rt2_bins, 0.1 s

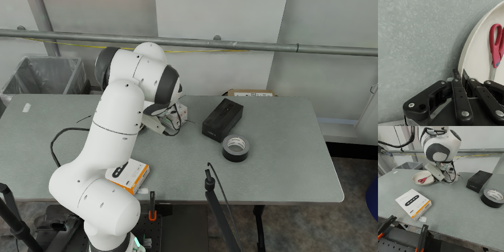R 591 -32 26, 18 46 -87, 33 80 50, 4. Camera -421 -234 1116, 68 -1 -73, -1 -100 0

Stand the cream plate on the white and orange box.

0 128 128 130 128 128 128 254
